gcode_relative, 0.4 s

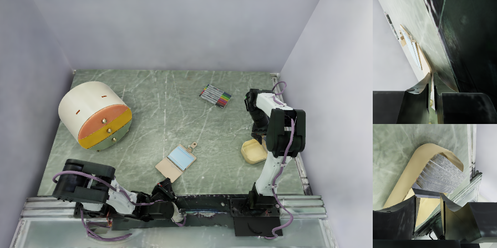R 275 -387 58, -19 -52 -83, -36 -75 55, 35. L 104 45 11, 64 -55 -54, -39 37 -84, 4. Camera -180 10 948, 52 -4 -85, -1 -100 4

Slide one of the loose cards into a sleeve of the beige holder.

T1 G91 G1 X-4.7 Y1.2 Z-2.7 A4.4 B0.5 C13.7 S16.6
T2 G91 G1 X0.0 Y0.0 Z0.0 A0.0 B0.0 C0.0 S0.0
